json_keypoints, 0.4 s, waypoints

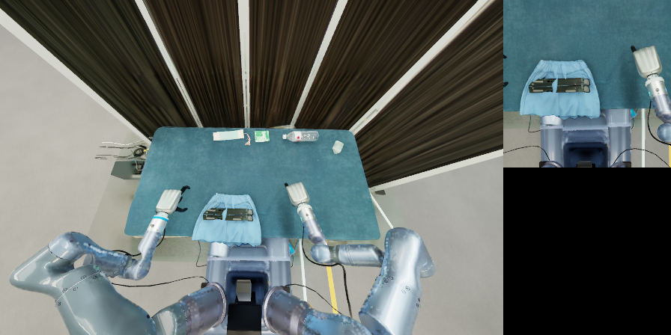R 369 -207 105, 1 15 -99, 94 34 6, 90, tips -22 75 136, -30 152 139, -33 76 90, -45 76 72, -61 78 61. L 329 315 125, 16 -33 -93, 98 -6 20, 90, tips -2 75 136, 10 152 139, 18 76 89, 32 78 74, 50 79 67. Camera 227 -7 858, 36 1 -93, 3 -100 0
{"right": {"points": [367.4, -224.9, 223.3, 317.2, -225.0, 101.3, 420.2, -188.2, 108.2], "thumb": [-21.9, 75.2, 136.1], "index": [-30.1, 151.7, 139.1], "middle": [-33.1, 75.9, 90.4], "ring": [-44.8, 76.1, 71.7], "little": [-60.5, 77.8, 61.5]}, "left": {"points": [309.0, 355.4, 236.8, 382.7, 311.7, 136.2, 274.7, 318.9, 114.6], "thumb": [-2.3, 74.6, 136.2], "index": [9.9, 152.4, 139.1], "middle": [17.8, 75.6, 89.4], "ring": [32.4, 78.0, 73.6], "little": [50.3, 78.5, 67.1]}}

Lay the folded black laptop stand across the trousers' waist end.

{"right": {"points": [367.7, -224.8, 223.5, 314.2, -226.1, 101.3, 423.7, -187.0, 108.5], "thumb": [-21.9, 75.4, 136.0], "index": [-30.1, 151.6, 139.1]}, "left": {"points": [308.9, 358.4, 237.3, 386.2, 315.1, 137.4, 271.8, 322.6, 114.1], "thumb": [-2.3, 74.9, 136.0], "index": [9.9, 152.1, 139.2]}}
